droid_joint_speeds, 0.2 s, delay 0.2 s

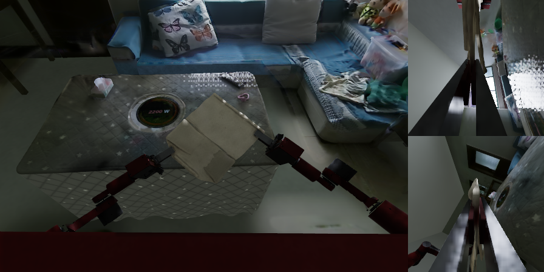R joints 130 -52 -146 -78 10 -32 114, 555 -202 154, 58 78 24, 41 -2 -91, 4. L joints -84 -76 130 -88 28 -35 76, 498 124 121, 51 -83 23, 40 -1 -92, 3. Torso joints 470. Base. Head 0 52. Camera 94 0 722, 62 0 -78, 0 -100 0

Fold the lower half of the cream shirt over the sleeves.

[-0.02, 0.03, 0.07, -0.09, -0.07, 0.04, -0.17, 1.00, 0.00, 0.00, 0.00, 0.00, -0.01, 0.00, 0.01, 1.00, 0.000, 0.000, 0.000, 0.00, 0.00, 0.00]
